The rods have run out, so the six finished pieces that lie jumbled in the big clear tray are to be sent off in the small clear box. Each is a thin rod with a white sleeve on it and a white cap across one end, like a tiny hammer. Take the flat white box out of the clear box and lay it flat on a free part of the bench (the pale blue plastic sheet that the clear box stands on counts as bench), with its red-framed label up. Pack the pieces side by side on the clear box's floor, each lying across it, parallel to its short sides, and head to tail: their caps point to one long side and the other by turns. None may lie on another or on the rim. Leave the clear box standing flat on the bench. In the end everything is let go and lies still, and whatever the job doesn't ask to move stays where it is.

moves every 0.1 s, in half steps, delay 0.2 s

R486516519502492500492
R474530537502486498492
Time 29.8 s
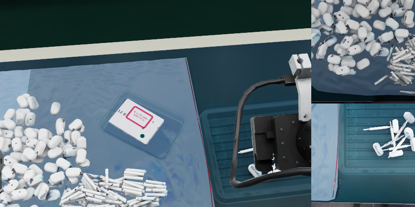C559 R546624309495589546600501509094 L435624300496589545600500509094

R459548548500478498500
R452558555500472498500
R452562555500472498500
R463544544502478498500
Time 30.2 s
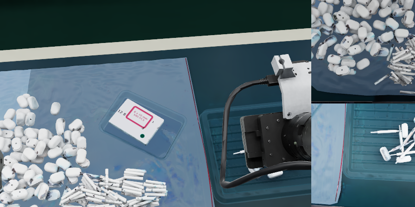C559 R542629313492590544599501516087 L435624300496589545600500509094

R461540546504476498500
R455544548504474498500
R446558551500468500500
R453550541498474500500
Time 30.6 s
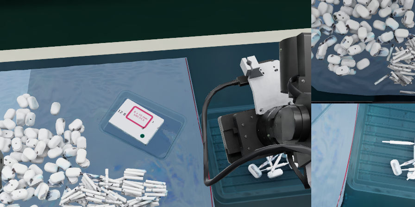C559 R536638319489590541596500526087 L435624300496589545600500509094

R453548543500472500500
R449548543502472500500
R441558546500468500500
R450552539498472502500
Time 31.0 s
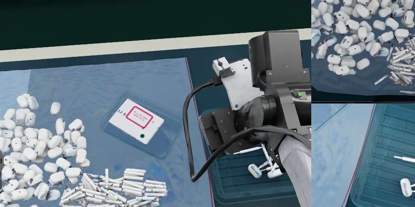C559 R530646325486592538593499538087 L435624300496589545600500509094

R450552539498472502500
R448550539498470500500
R439558542496466500500
R446546535496472500500
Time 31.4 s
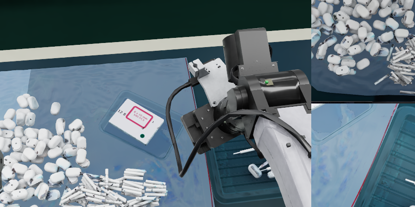C559 R524655331483593533587499549087 L435624300496589545600500509094

R446540539498472502500
R443532544502470502500
R434536553502466502500
R445528541500472502500
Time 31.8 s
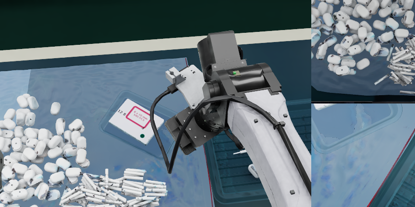C559 R517665335481595525581500559087 L435624300496589545600500509094

R443528540500472502500
R445522541502474502500
R443522542502474502500
R446526535500474502500
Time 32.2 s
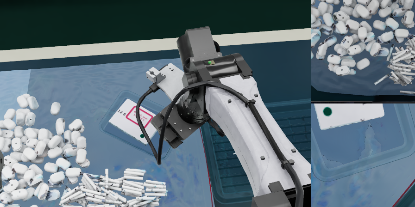C559 R510672341480596521573500569087 L435624300496589545600500509094

R457520526498478502500
R463514522500482502500
R466508517500484502500
R468508513498486504500
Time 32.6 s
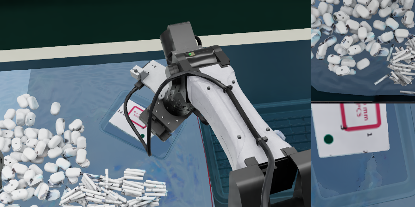C559 R504677347479596519566500575087 L435624300496589545600500509094

R471510511498486504500
R473510507496488502500
R473512505496488502500
R472510503496488502500
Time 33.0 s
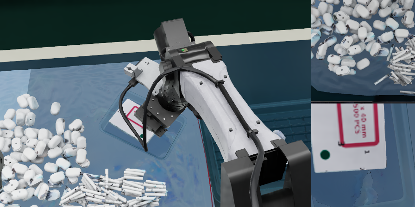C559 R502678350478596519563499578087 L435624300496589545600500509094

R476510499494488501500
R482508498494490501500
R485506494494492501500
R487504491494494503500
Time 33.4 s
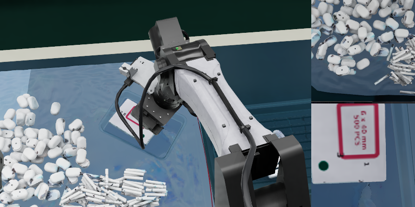C559 R500680352478596519560498580087 L435624300496589545600500509094

R487504489494494503500
R487504489492494503500
R487504489492494501500
R489504491494494501500
R493504489494496501500
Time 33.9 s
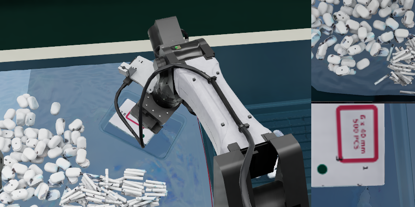C559 R499680352477596519559498581087 L435624300496589545600500509094

R497502490
R500502496
hold
hold
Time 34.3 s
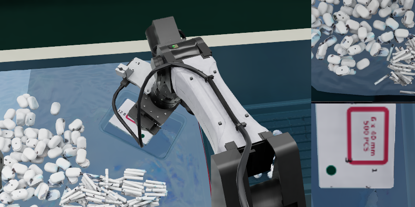C559 R498680351476596516557501582087 L435624300496589545600500509094

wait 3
R489516511504500500500
R476532522508498501500
R472554521508498501500
R474562519508498501500
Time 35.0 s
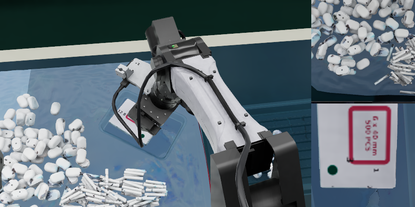C559 R497681351476596515557501582087 L435624300496589545600500509094

R482560516506500501500
R493554511
R497548508
R500542502
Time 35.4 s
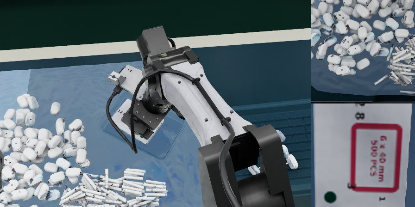C559 R494688353475596516555501584087 L435624300496589545600500509094

R500538502
R500536502
R500536498500502500500
R501536494
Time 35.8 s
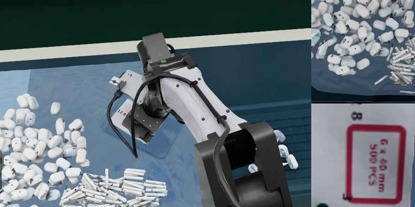C559 R494693353475596516555500584087 L435624300496589545600500509094

R501536492498502498500
R503530492
R501526494
R500522496
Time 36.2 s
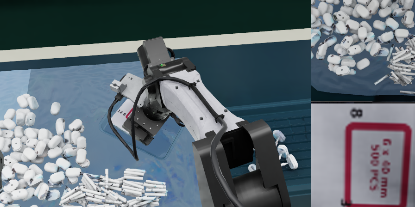C559 R494695353476596516555501584087 L435624300496589545600500509094

R500520496
R502520496
R502520496
R502516496
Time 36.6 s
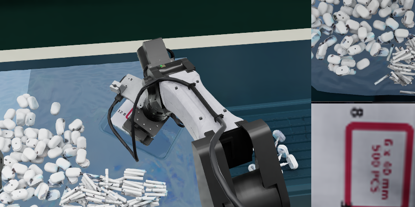C559 R494696353476596515555501584087 L435624300496589545600500509094

R500508500
hold
hold
hold
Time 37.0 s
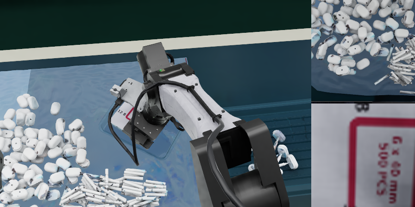C559 R494698352476596515555501584087 L435624300496589545600500509094

R504500498
R504502498
R504500498
hold
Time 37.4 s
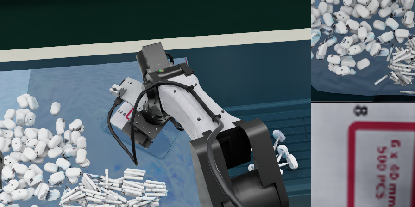C559 R493698352475596516555501583087 L435624300496589545600500509094

hold
hold
R502498500498500500495
R500498500498500500495
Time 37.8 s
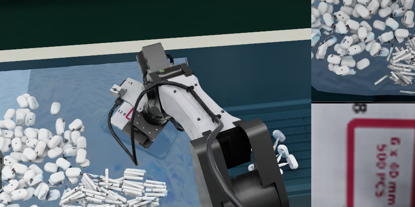C559 R494699352476596516556500583087 L435624300496589545600500509094

R500498500498500500490
R500498500498500500490
R500498500500500500490
R500498502500500500490
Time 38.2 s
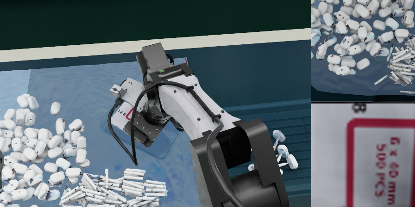C559 R494699352476596516556500583077 L435624300496589545600500509094

R500498502500500500495
R500498502500500500495
R500498502500500500495
R500498502500500500505
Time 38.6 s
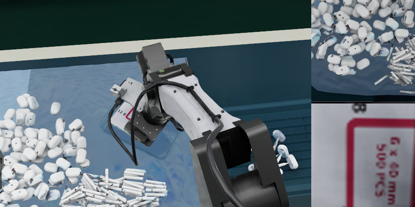C559 R494699352476596516556500583075 L435624300496589545600500509094

hold
hold
hold
R500478502
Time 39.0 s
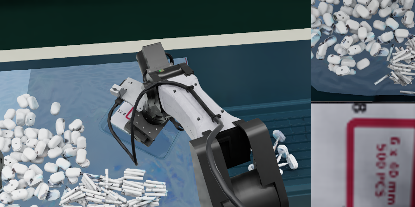C559 R494699352476596516556500583075 L435624300496589545600500509094

R500458500
R515428510500510500500
R530406517502520500500
R555422528502528500500
R577444534502534500500
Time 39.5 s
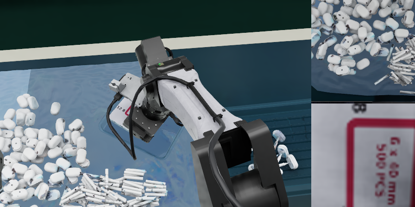C559 R493694353477596515557501582075 L435624300496589545600500509094

R594462540502538500500
R577470534502530500500
R570474538504528500500
R568484539502528500500
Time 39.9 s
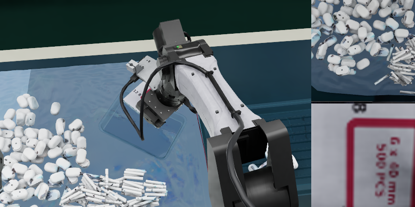C559 R503688359479596518569501573075 L435624300496589545600500509094

R576494542500532500500
R569502533500528500500
R573504532498530500500
R575500536500530500500
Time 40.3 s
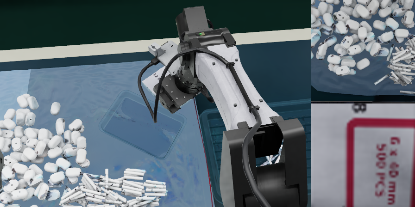C559 R513685365481596523578500563075 L435624300496589545600500509094

R580496547502532500500
R569498535500528500500
R567500533500528500500
R563504533502526500500
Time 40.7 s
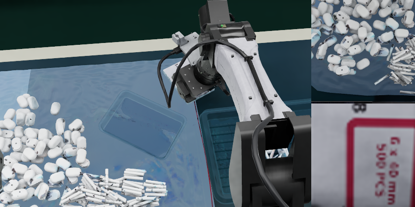C559 R524686372485596525586501551075 L435624300496589545600500509094

R564506541504528500500
R572508544504530498500
R555504532504522498500
R541520516502520498500
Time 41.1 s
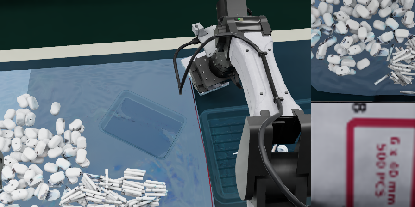C559 R532687378487595527592501539075 L435624300496589545600500509094

R524530505500516500500
R517540506500514500500
R515546508502514500500
R517544510502514498500
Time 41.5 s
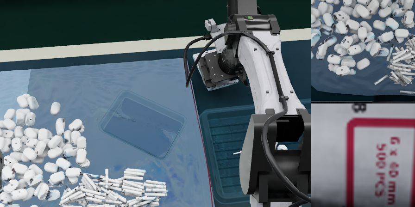C559 R537689380490595528595501531075 L435624300496589545600500509094

R517536510504510498500
R515528510504508498500
R513526507504506498500
R514526505
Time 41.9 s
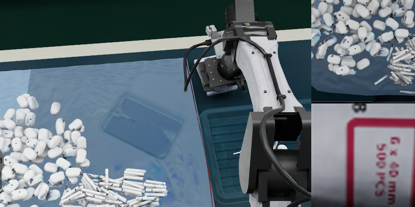C559 R538694380491596527596501527075 L435624300496589545600500509094

R514528501502504498500
R514528499
R514518505
R513514507
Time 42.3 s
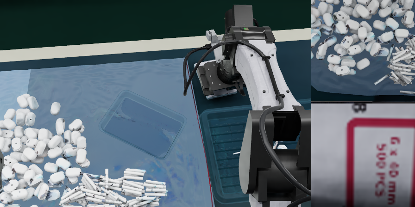C559 R538697379491596526597502526075 L435624300496589545600500509094

R513508509
R513508507
R511508507
R514508505
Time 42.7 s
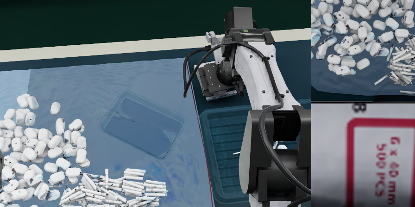C559 R538698379491596526597502526075 L435624300496589545600500509094

R512504505
R510500505
R510500503
R510500503
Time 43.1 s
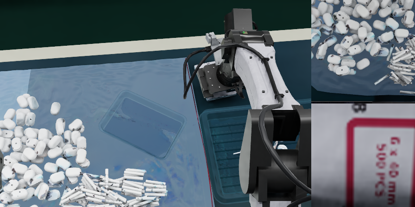C559 R538699379492596527597501525075 L435624300496589545600500509094

R510500503
R508500501
R508500501
R508500501
R508500503
R508500501
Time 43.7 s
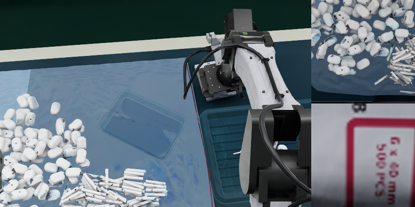C559 R538699379492596527597501525075 L435624300496589545600500509094

R508500501
R508500501
R508500501
R506500501
R506500501
hold
R496500496
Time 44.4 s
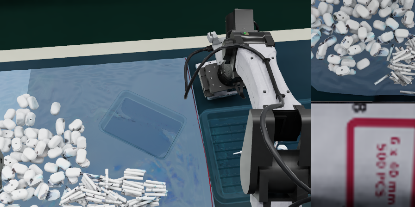C559 R539699380492595529597501524075 L435624300496589545600500509094

R488500495
R486500495496496502500
R486500495496496502500
R486498495496496502514
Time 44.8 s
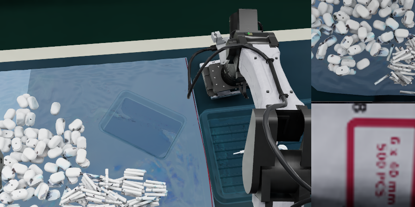C559 R541699380493595529597500523075 L435624300496589545600500509094

R490498495496498502513
R494498497498498502509
R494498501
R494498501
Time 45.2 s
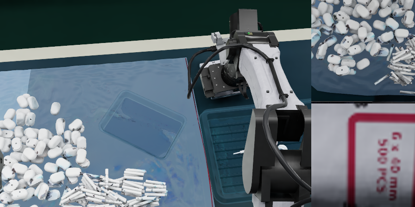C559 R541699379493596528597500523088 L435624300496589545600500509094

R496498504
R496500502
R496500502
hold
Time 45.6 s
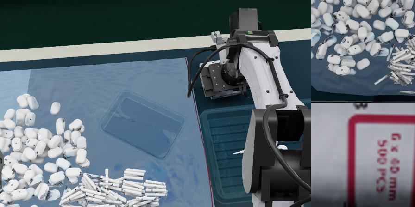C559 R541699380493596528597500523088 L435624300496589545600500509094

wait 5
R498478500
R498454498
R500428498500492500500
R500412496498484500500
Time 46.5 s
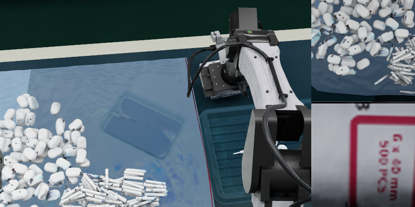C559 R541698380493596527597500523088 L435624300496589545600500509094

R502424482496470500500
R506446464492460499500
R512478441484452498500
R515476437484448498500
